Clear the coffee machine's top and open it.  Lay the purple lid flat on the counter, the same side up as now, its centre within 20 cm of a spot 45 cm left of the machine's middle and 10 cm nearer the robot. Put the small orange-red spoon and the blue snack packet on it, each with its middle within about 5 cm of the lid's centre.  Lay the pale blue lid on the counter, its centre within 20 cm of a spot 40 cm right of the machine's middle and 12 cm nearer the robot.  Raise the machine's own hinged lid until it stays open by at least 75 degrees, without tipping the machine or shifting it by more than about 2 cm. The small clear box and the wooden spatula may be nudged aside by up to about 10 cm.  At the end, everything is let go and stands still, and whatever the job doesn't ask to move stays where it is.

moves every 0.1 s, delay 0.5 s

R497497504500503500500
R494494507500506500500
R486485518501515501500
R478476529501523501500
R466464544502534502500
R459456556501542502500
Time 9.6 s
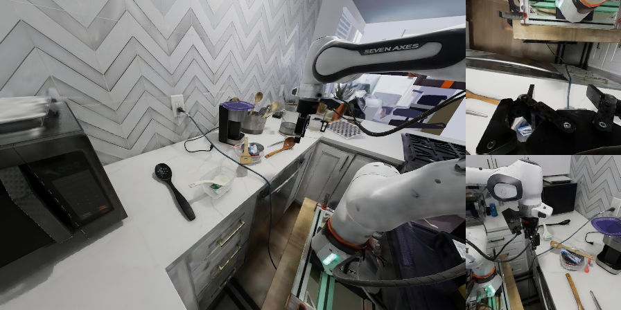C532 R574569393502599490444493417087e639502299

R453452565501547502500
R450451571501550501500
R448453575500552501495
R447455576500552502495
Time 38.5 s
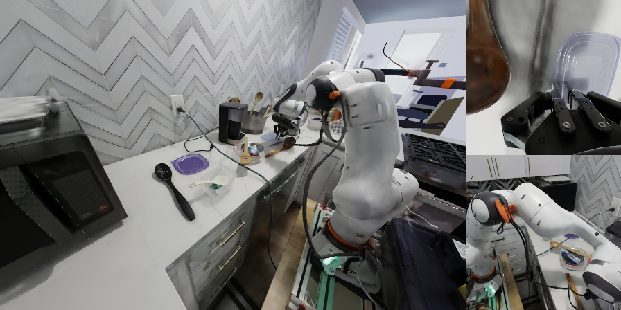C532 R590618503488598514429482568015e590514382

R498500497
R498500496
R499500496
R499500497
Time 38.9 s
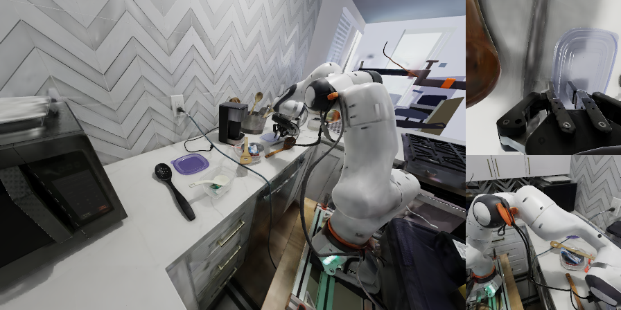C532 R590619506486598515429479567028e591516384

R500500497
R500500497
R500500498
R500500498
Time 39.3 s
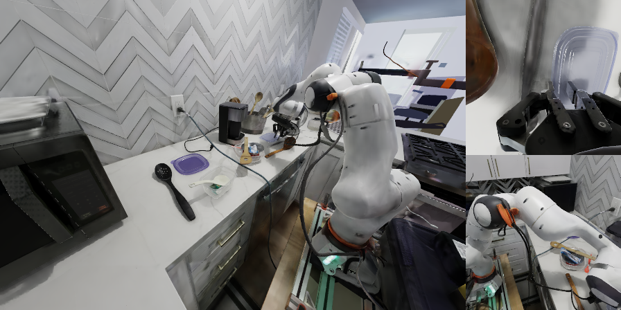C532 R590619507485598515429479567028e591516384

R500500498
R500500498
R500500498
R500500498
R500500498
R500500498
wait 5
R500494499
R500489499
R498474494501500501500
R497460490502499502500
R488442479505497506500
R481431469507495509500
R467427460510492513487
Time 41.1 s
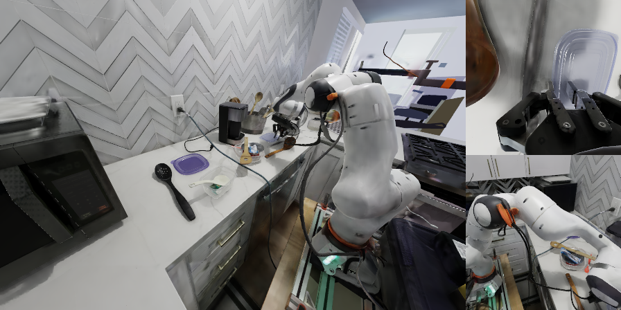C532 R589619506485598514429479567028e591516384

R456427455512490516487
R447431453513488518481
R443435455515488518490
R439441460516489518486
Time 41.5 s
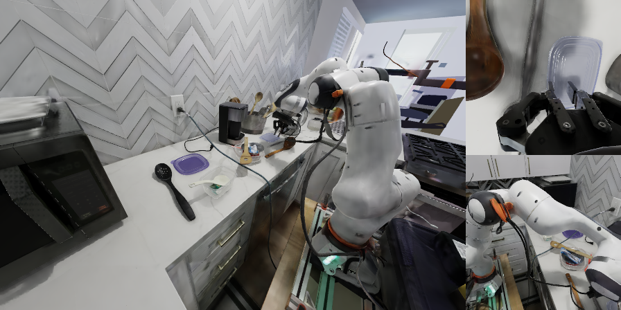C532 R587610504481597515429476566028e592512379

R436447466516490518494
R435457473515491516493
R436466480515492514500
R442475488513494511500
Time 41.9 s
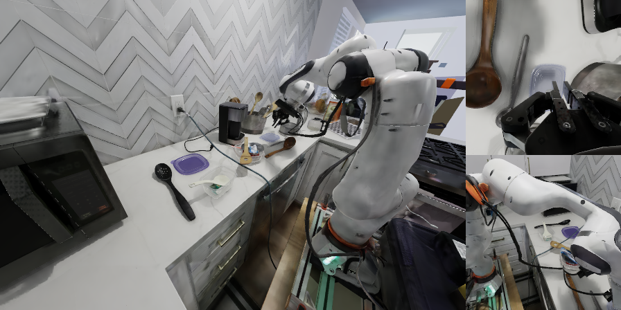C532 R574588493464591521428459556011e596500364

R448481494512496509500
R458486501510497507500
R466489505509499505500
R473491511507500502500
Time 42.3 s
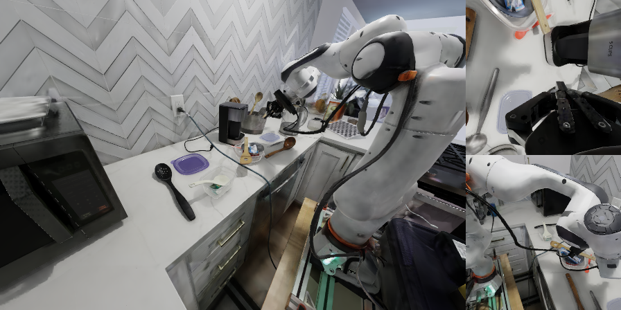C532 R555574483445580525432440543001e599494351

R476493516505501500500
R482494519504502499500
R485494522504503500500
R491496522504504500500
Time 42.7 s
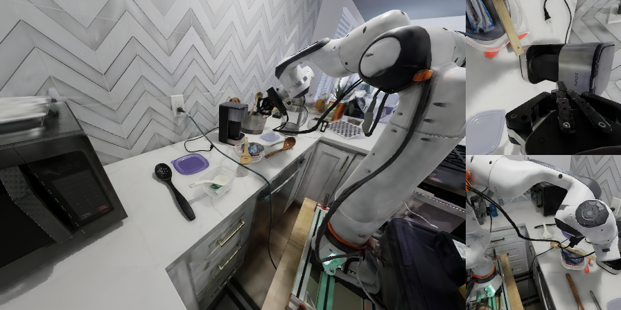C532 R536567478434570527438429532000e598493347

R495497521503504500500
R498497519503504499500
R499496518503504499500
R499496517503504499500
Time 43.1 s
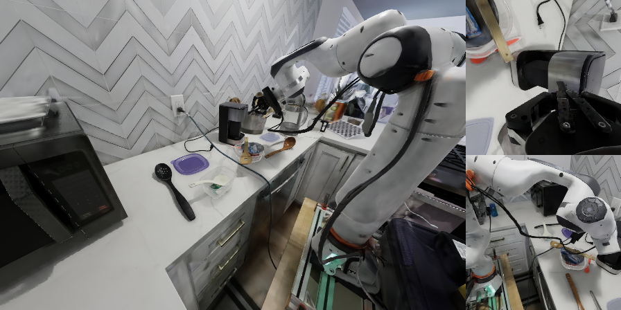C532 R528565477431568527439426528000e597493347

R499496517503504499500
R498497514502503499500
R498499510
R499500506
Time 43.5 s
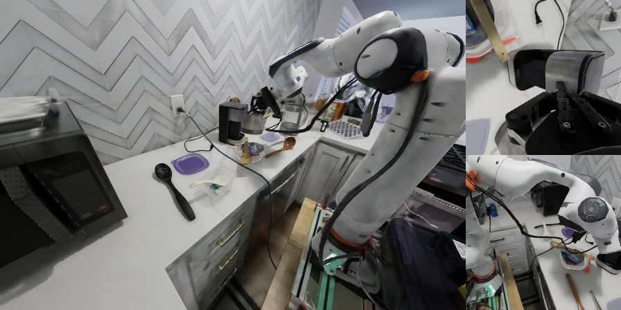C532 R526565478431567527439426528000e596494348

R500501502
hold
R501500498
R501499498
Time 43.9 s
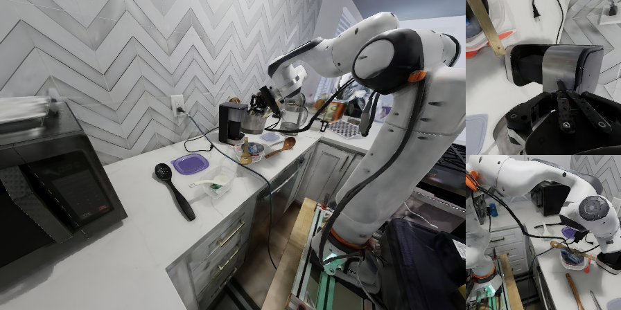C532 R526564482432567531439426528000e595494349

R501499498
R501499498
R501500498
R501500498
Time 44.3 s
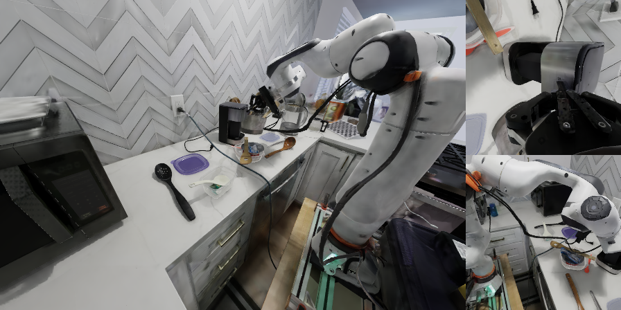C532 R526564483433567531439426528000e594495350

R501500498
R501500498
R501499498
R501499498
R501499498
R501499498
R501500498
R501501498
R501501498
R501501498
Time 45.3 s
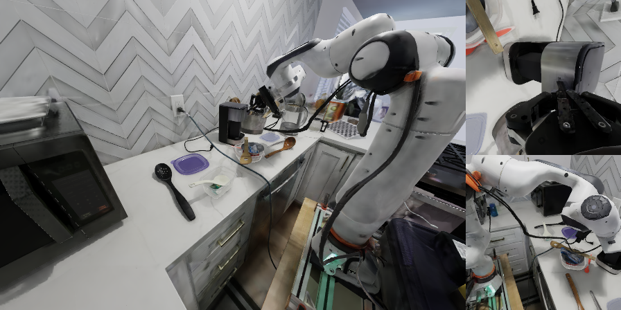C532 R526564483433567531439426528000e595495350

R499497499
R497493500
R497486500
R496480500
R494473502
R492469503
R487464505
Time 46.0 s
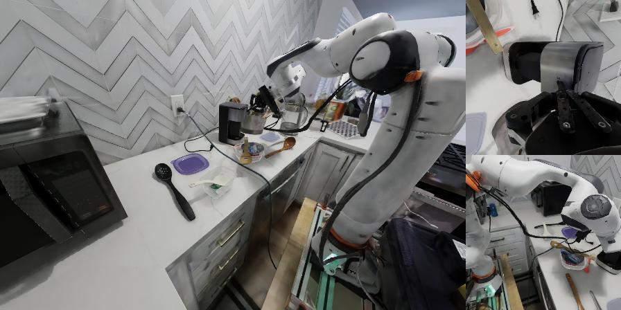C532 R526564483433567531439426528000e595495350

R483461507
R478454510
R474449513
R467446517
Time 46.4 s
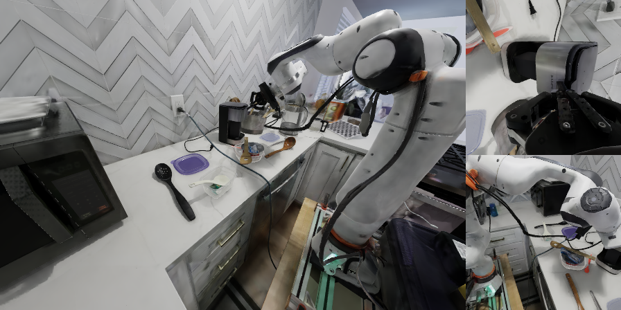C532 R526559483434568532439426528000e595494349

R461446522
R454452528
R448459532
R445469535
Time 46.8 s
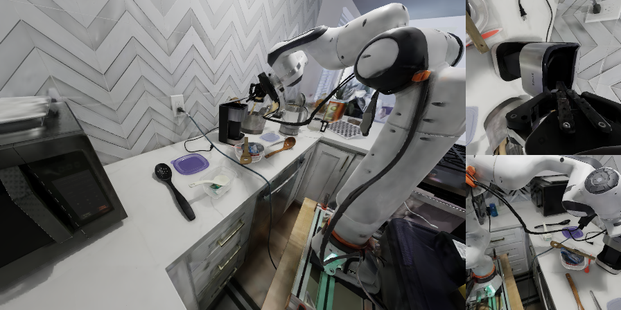C532 R523547484433567532439426528000e595494348

R444477536
R449486534
R454492531
R465496526
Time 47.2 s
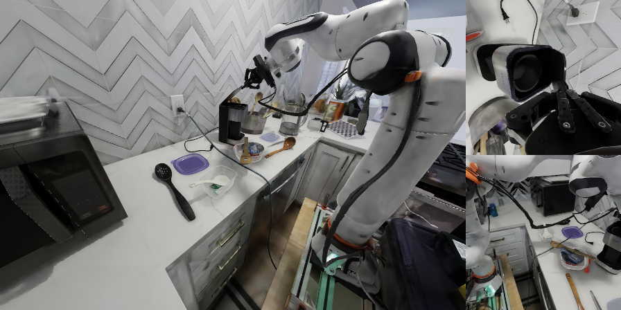C532 R513530486433567532440425528000e593496352

R474498521
R483499515
R489499511
R493500508
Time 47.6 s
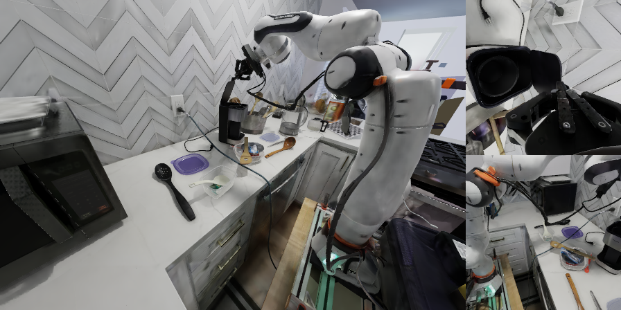C532 R500522493433567532440426529000e586501361

R495501506
R496502505
R497503505
R498502505
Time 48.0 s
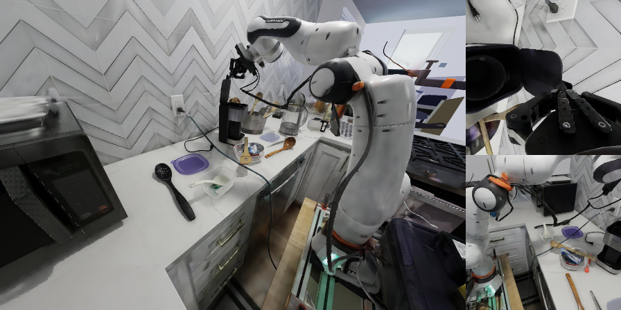C532 R493521497433567532440426529000e581506368

R499500505
R499499503
R499498501
R499498499
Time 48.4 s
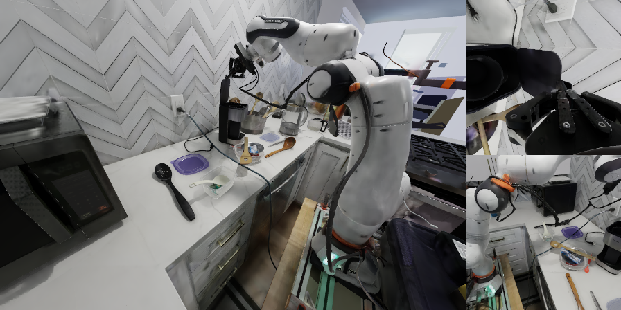C532 R492521498433567532439426528000e580507369

R500498498
R500499498
hold
hold
